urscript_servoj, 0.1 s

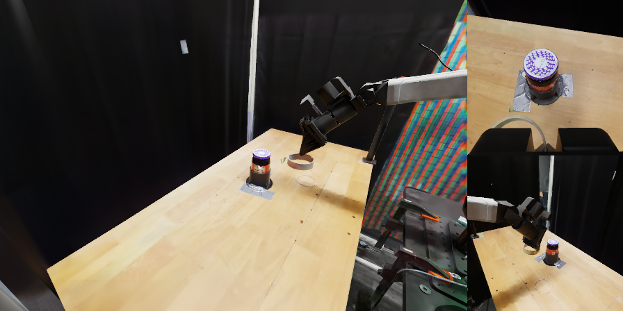R joints 3 103 89 -33 -12 -9, 463 55 161, 65 24 -72, 31 -95 -4, 2. Camera 274 648 467, 56 -67 -49, -76 -65 1
servoj([0.0577, 1.8064, 1.5524, -0.5761, -0.2066, -0.1651])
rq_move(249)

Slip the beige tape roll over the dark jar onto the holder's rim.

servoj([0.0788, 1.8674, 1.6603, -0.5812, -0.1019, -0.0649])
rq_move(255)
